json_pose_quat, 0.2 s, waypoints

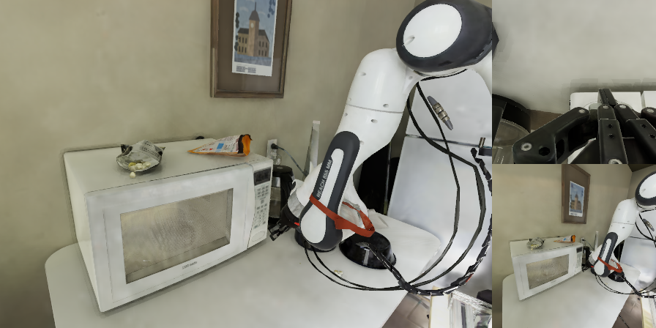R 557 -98 69, 53 -13 -84, 20 98 -2, 0. Camera 197 552 534, 57 -76 -29, -79 -61 5
{"arm": {"position": [0.557, -0.098, 0.069], "rotation": [0.283, 0.095, 0.954, -0.039], "gripper": 0.000}}

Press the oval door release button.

{"arm": {"position": [0.589, -0.101, 0.046], "rotation": [0.297, 0.102, 0.949, -0.032]}}
